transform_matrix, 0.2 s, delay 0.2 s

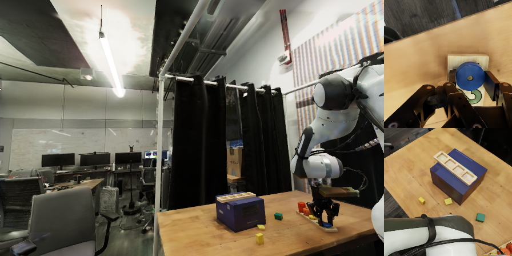R 395 -349 26, -1 0 -100, 44 90 0, 37. Camera -67 520 395, 90 -41 14, -41 -91 -4
matrix: -0.898 0.439 -0.005 0.395 0.439 0.898 0.002 -0.349 0.005 -0.001 -1.000 0.026; gripper: 0.037

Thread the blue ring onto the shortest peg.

matrix: -0.898 0.439 0.000 0.396 0.439 0.898 -0.003 -0.351 -0.001 -0.002 -1.000 0.027; gripper: 0.053
